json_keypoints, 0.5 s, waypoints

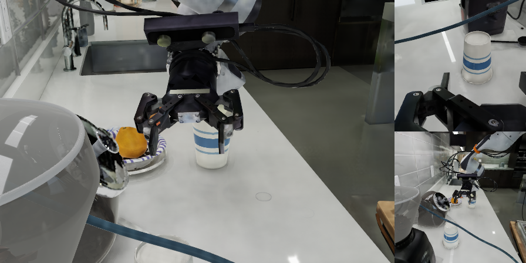R 487 -12 154, 1 92 -39, 100 -4 -7, 88. Camera 450 498 413, 4 -91 -41, -100 -4 0
{"arm": {"points": [485.6, -122.0, 200.9, 432.8, -9.4, 157.8, 540.4, -13.6, 150.0]}}

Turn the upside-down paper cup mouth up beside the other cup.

{"arm": {"points": [455.3, -57.2, 179.4, 425.2, 62.4, 133.5, 530.7, 39.5, 131.8]}}
